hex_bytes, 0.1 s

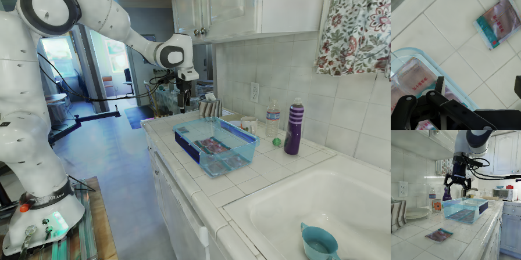R -70 273 937, -6 99 13, 25 -11 96, 88. Camera 438, -3 38 92, 100 7 0

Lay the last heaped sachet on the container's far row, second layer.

8668538648227D88E8000
